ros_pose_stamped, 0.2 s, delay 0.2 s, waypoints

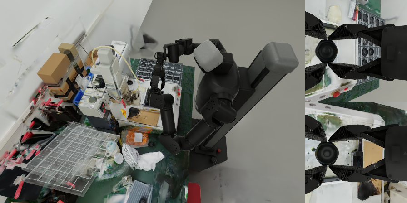R 368 -76 260, 0 47 -88, 100 0 1, 52. L 368 -57 260, 0 -74 -67, -100 0 0, 52. Camera 259 670 1201, 11 -55 -83, -98 -19 0
right_pose: {position: {x: 0.3683, y: -0.0762, z: 0.2599}, orientation: {x: -0.684, y: -0.688, z: -0.173, w: 0.169}}
right_gripper: {position: 0.0520}
left_pose: {position: {x: 0.3675, y: -0.0574, z: 0.2604}, orientation: {x: 0.648, y: -0.646, z: 0.286, w: 0.286}}
left_gripper: {position: 0.0518}

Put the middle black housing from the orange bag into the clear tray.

right_pose: {position: {x: 0.3683, y: -0.0777, z: 0.2594}, orientation: {x: -0.685, y: -0.688, z: -0.172, w: 0.171}}
right_gripper: {position: 0.0396}
left_pose: {position: {x: 0.3671, y: -0.0579, z: 0.2609}, orientation: {x: 0.646, y: -0.647, z: 0.286, w: 0.287}}
left_gripper: {position: 0.0638}
